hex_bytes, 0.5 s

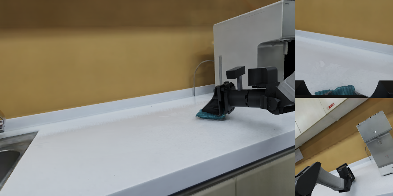R 210 182 645, -70 3 71, 71 -7 70, 41. Camera 211, -2 18 98, 99 10 0

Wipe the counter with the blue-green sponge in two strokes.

82A5569678057FA7FA71D
